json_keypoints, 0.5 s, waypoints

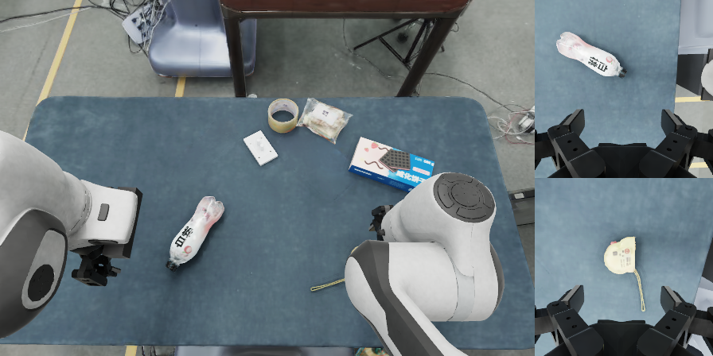R 363 -230 174, 0 0 -100, -99 -13 0, 85. L 328 256 306, 0 1 -100, -100 -1 0, 85. Camera 219 -8 868, 40 2 -92, 4 -100 -1
{"right": {"points": [362.9, -230.1, 294.1, 414.7, -223.1, 174.0, 310.6, -236.6, 174.2]}, "left": {"points": [327.9, 254.8, 426.1, 275.5, 255.3, 306.1, 380.4, 256.0, 306.1]}}

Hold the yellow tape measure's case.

{"right": {"points": [373.6, -227.2, 195.7, 424.4, -216.7, 75.5, 321.4, -236.9, 76.0]}}
